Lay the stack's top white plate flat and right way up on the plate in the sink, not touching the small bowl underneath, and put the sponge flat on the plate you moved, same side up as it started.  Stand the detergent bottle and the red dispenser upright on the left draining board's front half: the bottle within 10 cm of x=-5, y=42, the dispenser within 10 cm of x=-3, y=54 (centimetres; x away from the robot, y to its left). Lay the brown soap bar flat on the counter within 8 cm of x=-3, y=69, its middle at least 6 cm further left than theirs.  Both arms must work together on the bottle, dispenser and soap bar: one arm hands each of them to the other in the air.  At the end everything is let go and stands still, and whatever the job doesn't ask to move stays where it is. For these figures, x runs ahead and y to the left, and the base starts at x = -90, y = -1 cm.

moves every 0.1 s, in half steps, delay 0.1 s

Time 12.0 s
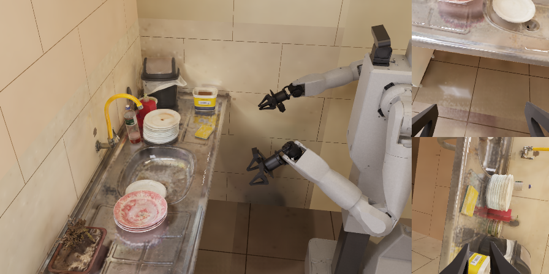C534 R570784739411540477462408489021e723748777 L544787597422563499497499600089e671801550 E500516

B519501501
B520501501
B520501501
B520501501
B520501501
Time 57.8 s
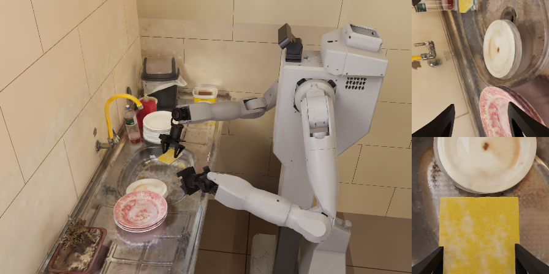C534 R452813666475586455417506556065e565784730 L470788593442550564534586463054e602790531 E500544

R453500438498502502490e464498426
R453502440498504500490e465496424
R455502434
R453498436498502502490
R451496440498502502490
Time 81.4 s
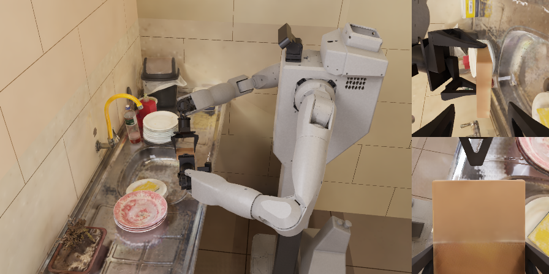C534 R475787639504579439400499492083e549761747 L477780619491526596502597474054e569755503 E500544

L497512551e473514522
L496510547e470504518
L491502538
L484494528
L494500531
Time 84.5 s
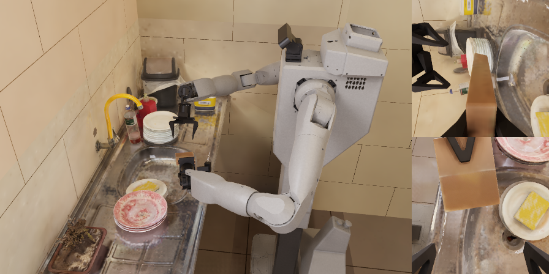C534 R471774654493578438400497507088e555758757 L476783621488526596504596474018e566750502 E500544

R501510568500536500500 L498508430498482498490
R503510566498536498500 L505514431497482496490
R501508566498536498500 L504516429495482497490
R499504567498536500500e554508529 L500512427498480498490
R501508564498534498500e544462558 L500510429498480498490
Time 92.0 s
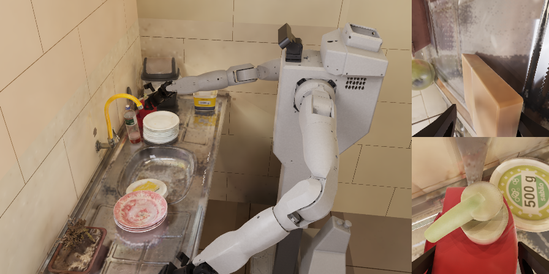C534 R416798770441570539555500583067e555751763 L455817484421560514559580490051e583717484 E500544

R497496496500500500460 L546510494
R497466496500500500460 L545508492
R497436494500498500460 L541502492
R499442496 L530500496
R492424497 L526488496
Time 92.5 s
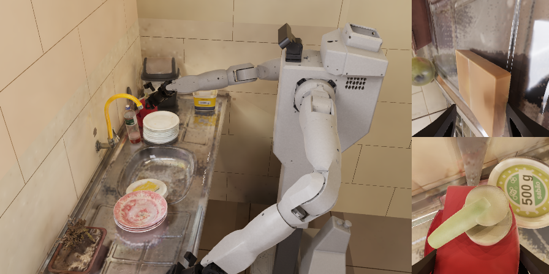C534 R417796769443572540555497583067e555750764 L462817483422561514560580489051e585711483 E500544

R492414499 L528478498
R492414499 L530478496
R490396503501502506490 L529470490
R495386505 L531462494
R510386501501494506490 L527460517505502491539
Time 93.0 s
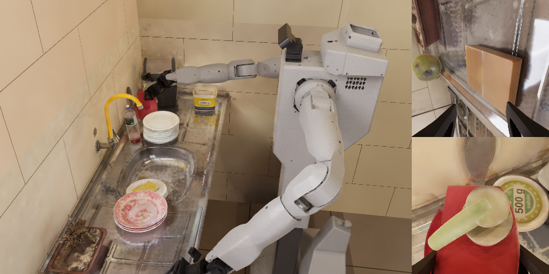C534 R417778768443573539555498584067e556745768 L467808483421560514559580490051e587700482 E500544

R524392495501488506490 L515458534510504486539
R548428493501482504490 L509460549514506486525
R560458494503480504490 L503456554515506488506
R568478493502478502490 L504460556514506486500
R570490495502478500490e575466560 L505462554512506486500
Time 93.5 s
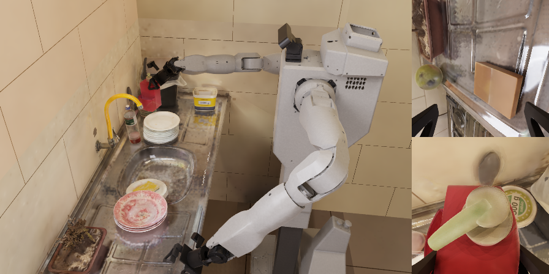C534 R427764763436571529540499592067e565739777 L470799492429566523568574496088e588689482 E500544

R567492489500478502490e572460557 L506466558512506486500
R563476489501478504490 L508472561514508486500
R557466486501476506490 L507476564514508486500
R555478476503474504490 L507480566514506486500e492484503
R552490465503472504490 L509484567515506488500e492488503
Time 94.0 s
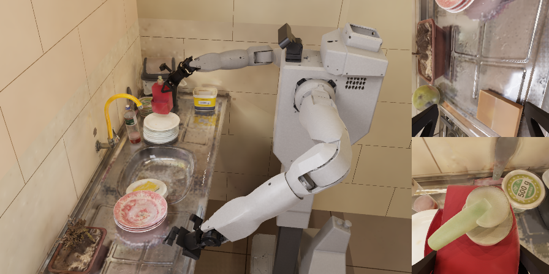C534 R442765758432572514520500598067e580733788 L469790506437569534574567500088e589685483 E500544

R547492457502470502490 L515490567514506486500
R539490448500468502490 L523504563514506482500
R531486449503468504490 L514492571514506486500
R523484444501468504490e514474512 L508486572514506488500
R518488439501470504490e505476507 L510488571514506486500
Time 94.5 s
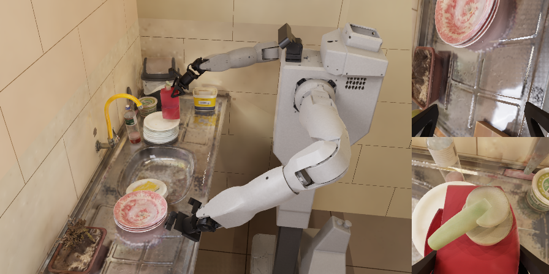C534 R453766745431572495492500600067e589730792 L470785522445570545580560504088e587684483 E500544

R510476438501470506490 L510490569516506486500
R503468437501470508490 L510490571516508486500
R505476435501468504490 L510490571514508486500
R509486432501468504490 L508488572514506486500
R509486430499468504490 L510490571516506486500
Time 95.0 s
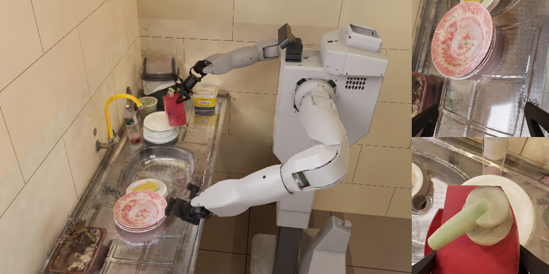C534 R458767730436573476465499594067e589727793 L471781538455569556586550507088e586688483 E500544

R508482426499468504490 L510488571516506486500
R506480428499468504490 L510490571514506486500
R506478428499468506490e473484494 L510488573514506488500
R506480426499468506490e471482494 L510488573516508488500
R504474427499468506490 L512488573516508486500
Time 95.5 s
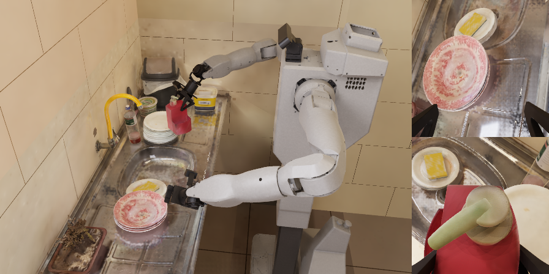C534 R462769713445573459440500580067e584727792 L471776554465566566591540509088e583696483 E500544

R505476423497468505490 L510486573516506486500
R508484424499468504490 L510486575516506486500
R506484426499468504490 L508486574516508488500
R504480427499466504490 L508486574516508488500
R504480427497466505490 L510486575516508486500
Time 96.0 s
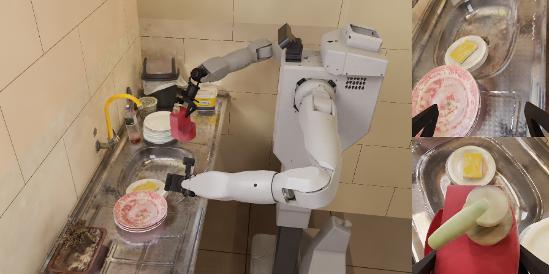C534 R467770694462573444418501557067e576726788 L472771572476559577596528508088e579711484 E500544

R504480427497468506490 L510484575516508486500
R506482426497468505490 L508482576516508488500
R508484426499468504490 L508482576516506488500
R508482424499468504490 L508480576516506488500
R506482425497468505490 L511480577516508488500
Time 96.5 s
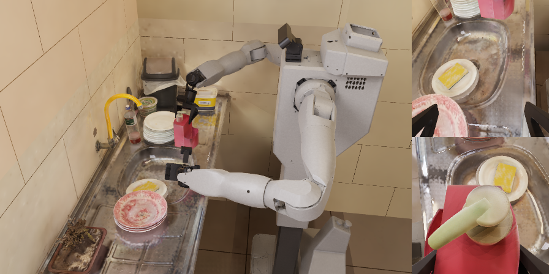C534 R471770678478573435406501533067e566726783 L473767589485552584598517507088e574726489 E500544

R505482423496470503490 L508482576516510488500e472576534
R506484425499474504490 L509488578516508488500e471576538
R505482423499478504490 L509496580516508488500
R505482423496480503490 L513508577514508486500
R505482421496482503490 L508508576514508488500
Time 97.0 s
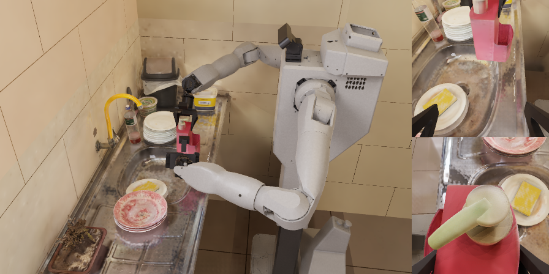C534 R473770663491573432401501514067e556727776 L474764604493543590600509504088e569740495 E500544

R504484425496486503490 L506510572513506488500
R501484449498492502490 L507510550509506493500
R500484458498494502490 L507510537507506495500
R499484460498494502490e481510476 L506510529505504495500
R497486462e481512476 L504510530503504494500
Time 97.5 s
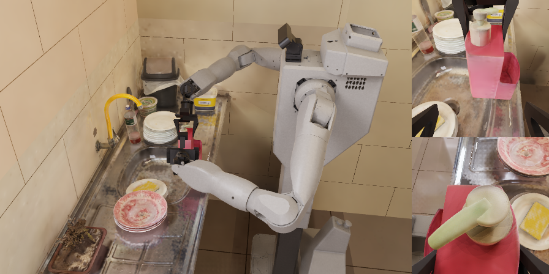C534 R474770649497573432400500505067e547728768 L474765617498536593600502502088e564751503 E500544

R501486462 L508510527503504494500
R504490467498496500490 L506508517
R502488473 L507506507
R501486476496496501490 L506506503
R499486478 L506504503
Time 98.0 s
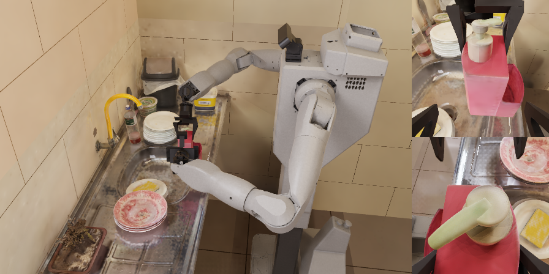C534 R475770643499573431400501503067e545730765 L474766620499534594600500501088e562753505 E500544

R499486478 L506504503
R499488478498496502490 L509504505
R500488482 L506504503
R498486488 L504502501
R497484492
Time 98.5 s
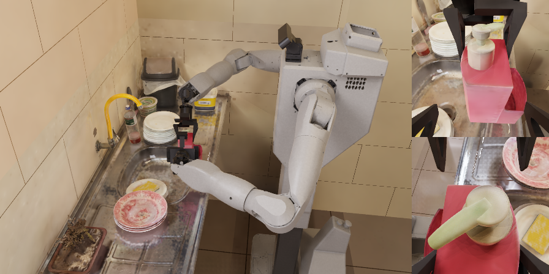C534 R475770640500573431400501501067e543730763 L474767620500534594600500500088e562753505 E500544

R495484495
R495484497
R497484496
R497488496
R500494498
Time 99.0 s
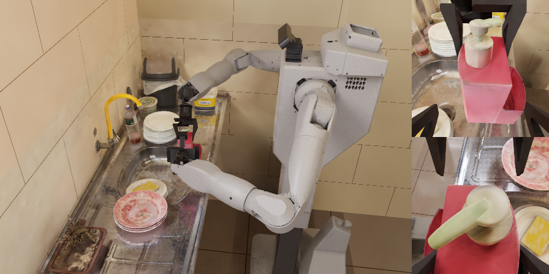C534 R475769640499572431400500501067e543730763 L475767620500534594600500500088e562753505 E500544

hold
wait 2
L500504516
L502512532498500498500
L504516544
L500510546498502498500
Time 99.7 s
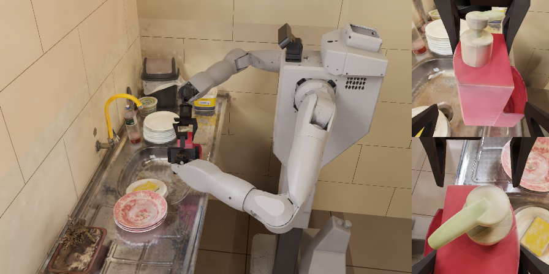C534 R475769639499572431400500501067e542730763 L475770623501535594600498500088e561755507 E500544

L498506543
L498504541
L497506535
L498510533
L498506529
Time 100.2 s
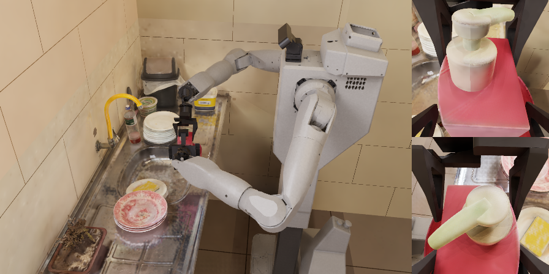C534 R475769639499572431400500501067e542730763 L476773633502536593600497499088e558760513 E500544

L497500525
L496498515500498500460
L495496507500498500460
L498496500500500502460
L502496500500502502460
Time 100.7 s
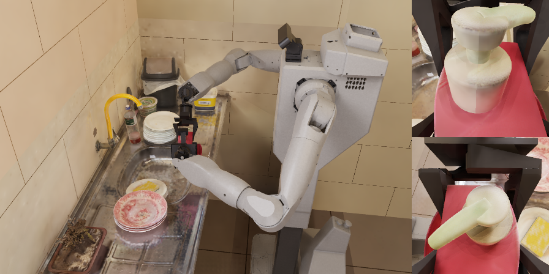C534 R475769639500572431400500500067e542730763 L475774637501536593600497500067e557762515 E500544

L502496500500502500460
L502496500500500500460
hold
hold
R498498500500500500524
R498498500500500500524
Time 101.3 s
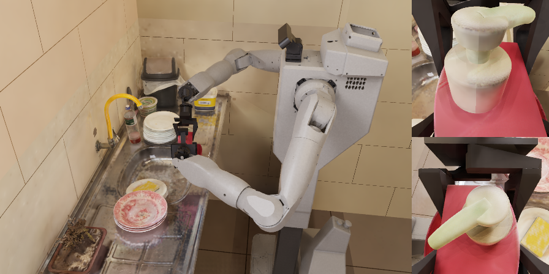C534 R475769639500572430400500500067e542730763 L475774637501537593600498500067e557762515 E500544

R500498500500500500522
R504508501 L498490502
R504506501 L494484503
R502504502 L496486501
R502504502 L496490501
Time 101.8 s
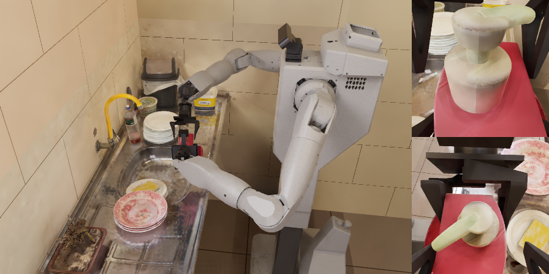C534 R474767639499571430400499500088e543729763 L476776637501538593600497500067e557762515 E500544

R502486518 L498494500
R502468532
R497456549500504500500 L499498478
R490454562498506502500 L496498456
R483464569496512503500 L493502434
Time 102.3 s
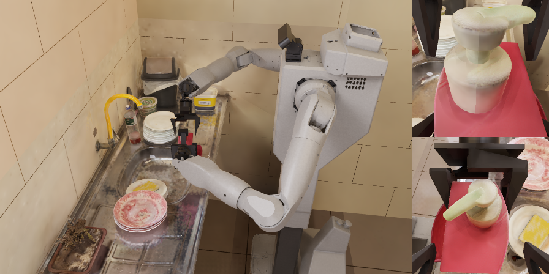C534 R474762646498571430400500502088e546727767 L476774634502536593600497499067e558761513 E500544

R480482571497516505500 L490506425498494500490
R477498570495520505500 L492508426498488498490e541476462
R477508568492522503500 L496510428498484498490e547476461
R479516567492522503500 L499514432500480498490
R477516568494522503500 L503518433500478498490
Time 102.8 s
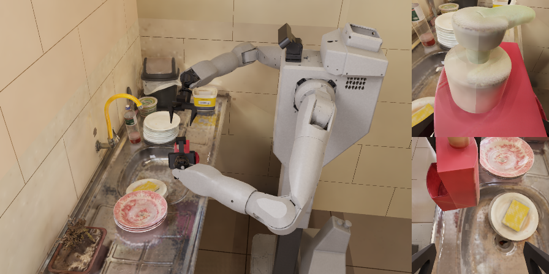C534 R468760660485568428401496517088e554726775 L472774618493536593600499508067e565755505 E500544

R477512566494522503500 L500516429498478498490
R477510566493522505500 L500514427498478498490
R475512568493522505500 L500512429498478498490
R477516570492524503500e547520522 L500514429498478498490
R477514568492524503500e545520518 L502516429498478498490
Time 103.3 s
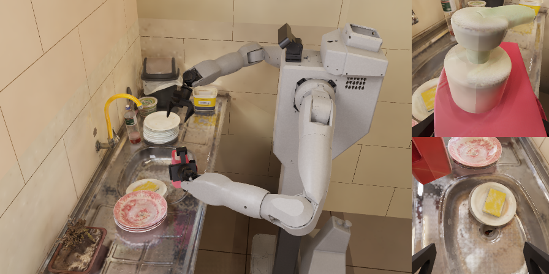C534 R461762677466562429408493537088e566729782 L470776600472535589595498530067e577744494 E500544

R479518566492522503500 L500514429498476498490
R479520567494522503500 L502516429498478498490e534436469
R475518570494524503500 L503516433498480498490e528432472
R486510544496514503500 L504514453498486498490
R484506545496514503500 L508518453497486496490
